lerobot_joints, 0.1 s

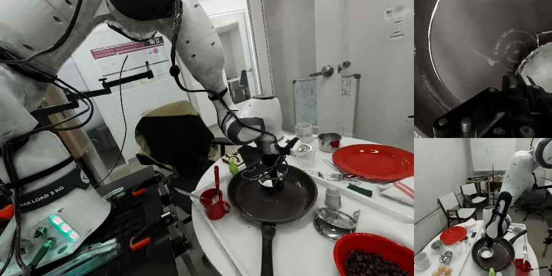R joints -1 59 -2 -107 16 166 5, 575 -48 58, 2 3 -100, 40 92 4, 7. Camera 228 -453 506, 31 88 -35, 87 -41 -26
{"j1.pos": -1.2, "j2.pos": 59.0, "j3.pos": -2.3, "j4.pos": -106.9, "j5.pos": 16.4, "j6.pos": 166.3, "j7.pos": 5.4, "grip.pos": 8}

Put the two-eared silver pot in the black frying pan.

{"j1.pos": -1.3, "j2.pos": 62.0, "j3.pos": -2.2, "j4.pos": -103.0, "j5.pos": 17.2, "j6.pos": 165.7, "j7.pos": 6.7, "grip.pos": 0}
